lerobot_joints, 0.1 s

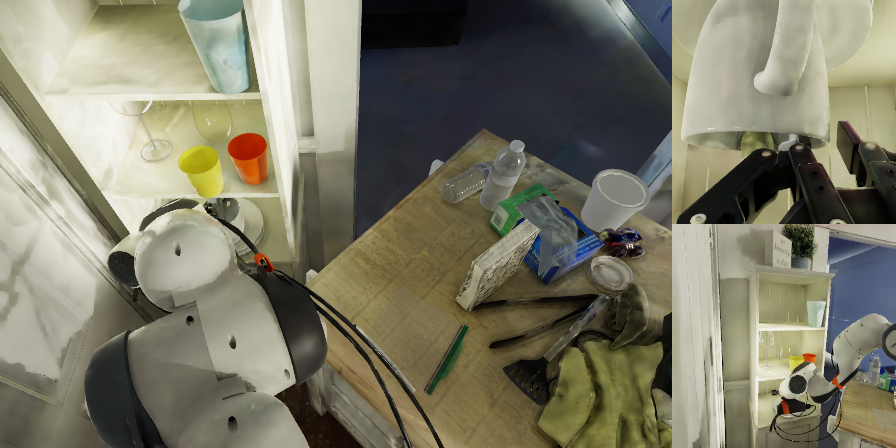R joints 12 51 5 -83 -105 153 121, 814 194 117, 80 -22 -57, 24 97 -4, 28. Camera 135 -20 922, 58 -9 -81, -16 -99 0
{"j1.pos": 12.3, "j2.pos": 50.7, "j3.pos": 5.0, "j4.pos": -83.1, "j5.pos": -105.4, "j6.pos": 152.6, "j7.pos": 120.7, "grip.pos": 31}

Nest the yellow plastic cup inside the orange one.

{"j1.pos": 12.9, "j2.pos": 47.1, "j3.pos": 4.9, "j4.pos": -87.6, "j5.pos": -106.4, "j6.pos": 151.9, "j7.pos": 122.9, "grip.pos": 31}
